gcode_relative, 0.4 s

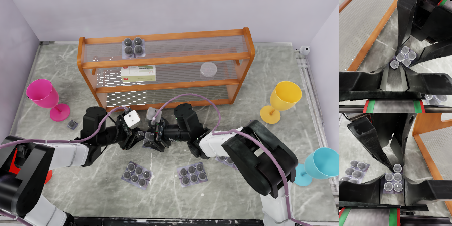R 310 81 24, 12 93 -36, 99 -14 -3, 50. L 326 112 25, 45 -76 -47, -86 -51 2, 35. Camera -4 -7 852, 44 1 -90, 2 -100 -1

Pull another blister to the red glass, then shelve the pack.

T1 G91 G1 X0.0 Y0.0 Z0.0 A0.0 B0.0 C0.0 S44.1
T2 G91 G1 X-0.8 Y-0.5 Z-0.1 A-0.2 B0.0 C-0.2 S24.0
